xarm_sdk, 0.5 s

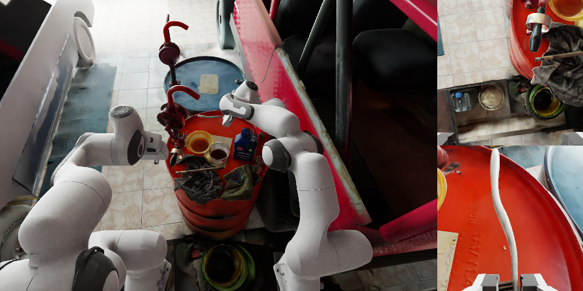R 756 -12 87, 10 42 -90, 98 -18 2, 15. L 330 314 297, -1 0 -100, 1 -100 0, 78. Camera -144 34 1101, 57 -1 -82, 1 -100 2
right.set_servo_cartesian([755.8, -11.9, 86.9, 178.7, -25.2, 79.9])
right.set_gripper_position(167)
left.set_servo_cartesian([329.9, 313.6, 296.7, 179.9, 0.8, 0.7])
left.set_gripper_position(850)

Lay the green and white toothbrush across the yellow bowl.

right.set_servo_cartesian([701.5, 23.7, 86.3, 181.2, -24.3, 100.3])
right.set_gripper_position(0)
